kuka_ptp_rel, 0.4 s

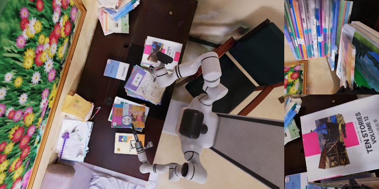R joints -45 -43 -38 -96 -42 -64 314, 324 -291 316, 11 -29 -95, -98 15 -16, 0. L joints -6 -113 78 51 73 72 29, 376 130 98, 55 -80 -23, -6 24 -97, 6. Camera 348 -42 1369, 1 -6 -100, -97 -26 0

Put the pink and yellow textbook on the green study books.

L: PTP_REL {A1 -0.67, A2 -0.21, A3 -0.22, A4 -1.46, A5 -0.12, A6 0.08, A7 1.10}
L: GRIP(0.0)
